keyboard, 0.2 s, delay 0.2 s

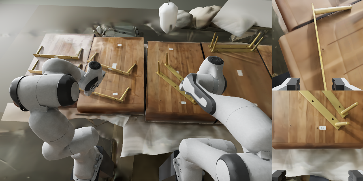R 350 807 499, -2 100 0, 100 2 -6, 78. L -298 970 644, -22 97 9, 46 2 89, 40. Camera 1112, 0 84 54, 100 0 0

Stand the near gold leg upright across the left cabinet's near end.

L> f8 w3 i1 q1 j1 z2
